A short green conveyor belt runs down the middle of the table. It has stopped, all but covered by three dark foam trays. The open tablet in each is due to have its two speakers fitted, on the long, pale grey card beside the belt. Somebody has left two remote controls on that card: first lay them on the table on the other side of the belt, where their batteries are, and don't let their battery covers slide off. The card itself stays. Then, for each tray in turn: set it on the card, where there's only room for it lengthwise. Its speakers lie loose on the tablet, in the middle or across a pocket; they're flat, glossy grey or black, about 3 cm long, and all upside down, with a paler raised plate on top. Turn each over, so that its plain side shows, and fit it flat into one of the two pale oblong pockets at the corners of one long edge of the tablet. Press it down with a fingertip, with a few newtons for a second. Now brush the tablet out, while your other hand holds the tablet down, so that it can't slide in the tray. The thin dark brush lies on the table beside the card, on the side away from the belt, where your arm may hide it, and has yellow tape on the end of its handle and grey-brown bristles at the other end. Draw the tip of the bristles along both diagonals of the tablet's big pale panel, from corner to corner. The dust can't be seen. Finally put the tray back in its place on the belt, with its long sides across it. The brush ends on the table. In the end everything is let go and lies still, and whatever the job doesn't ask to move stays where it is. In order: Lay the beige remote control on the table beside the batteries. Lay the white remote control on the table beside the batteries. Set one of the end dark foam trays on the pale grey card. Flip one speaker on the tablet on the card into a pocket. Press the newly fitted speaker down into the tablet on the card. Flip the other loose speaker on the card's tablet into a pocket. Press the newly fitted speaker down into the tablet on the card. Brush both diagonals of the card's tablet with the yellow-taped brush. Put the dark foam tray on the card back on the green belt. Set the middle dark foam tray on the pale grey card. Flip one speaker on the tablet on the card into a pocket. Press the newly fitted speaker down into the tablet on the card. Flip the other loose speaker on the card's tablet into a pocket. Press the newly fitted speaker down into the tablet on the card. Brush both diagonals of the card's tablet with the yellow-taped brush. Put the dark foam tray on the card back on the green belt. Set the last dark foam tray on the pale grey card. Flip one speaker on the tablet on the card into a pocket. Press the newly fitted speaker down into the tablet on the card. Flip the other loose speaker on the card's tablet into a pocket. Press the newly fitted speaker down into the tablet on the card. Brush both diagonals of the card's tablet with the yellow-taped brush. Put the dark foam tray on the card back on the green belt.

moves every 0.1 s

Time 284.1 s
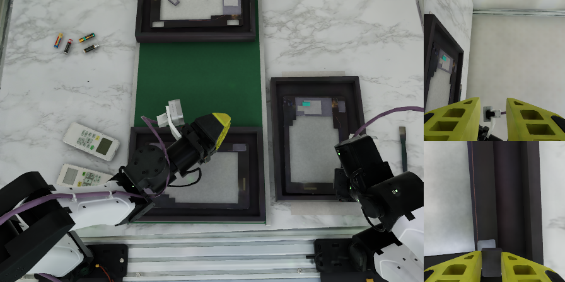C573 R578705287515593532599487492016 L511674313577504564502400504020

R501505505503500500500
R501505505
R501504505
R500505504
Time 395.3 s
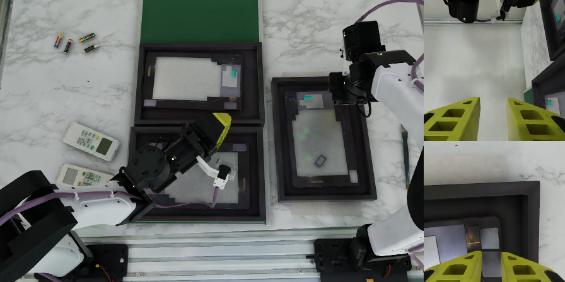C573 R580704338512596526599488496015 L511672314577501564500600499020

R498492512508496500500 L499503500
R499492510507496500500 L500503500
R498492509507496500500
R499492508506497500500
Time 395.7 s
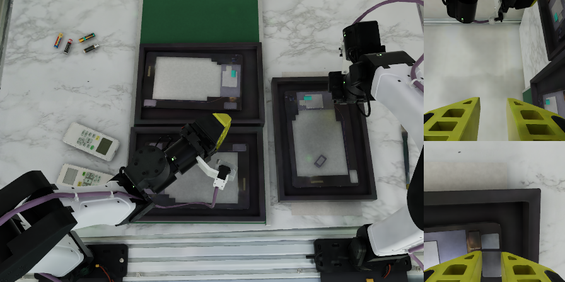C573 R580704339512595528599488498015 L511673314577501564499600499020

R499492507506498500500
R499491506505499500500
R499494504503500501500
R500498501
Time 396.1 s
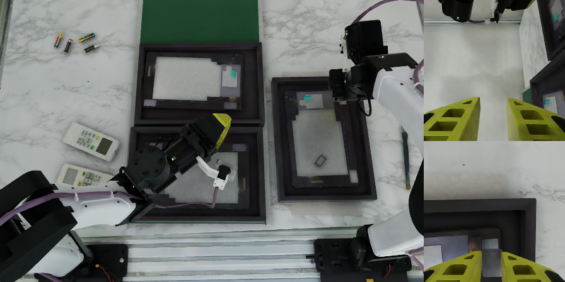C573 R579702341512594533599488499015 L511673314577502564499600499020

hold
hold
R501505500500501500509
R502509501
R503510502
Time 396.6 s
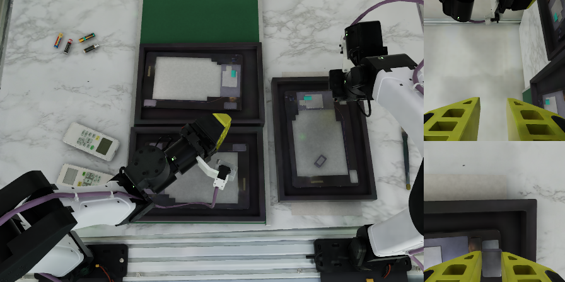C573 R579703341512593534599488499016 L511673314577502564499600499020

R504511502
R504513502500501499500
R504515501
R503517499
